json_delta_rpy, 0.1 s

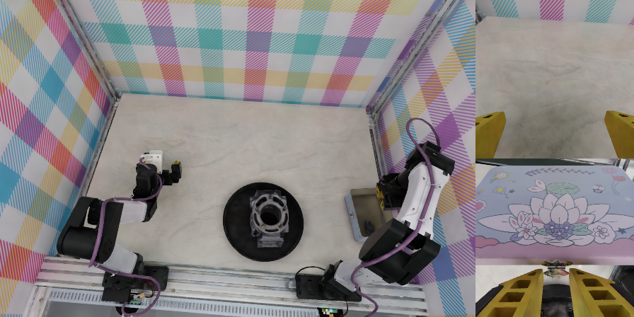R 241 -449 178, 0 2 -100, -99 -12 0, 23. L 382 278 71, 89 2 -46, 4 -100 3, 93. Camera -90 -10 1000, 48 1 -88, 5 -100 1

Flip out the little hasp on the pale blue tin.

{"right": {"position": {"x": 0.4, "y": -0.1, "z": -0.5}, "rotation": {"roll": 0.2, "pitch": -0.1, "yaw": 0.1}, "grip": 0.38}}
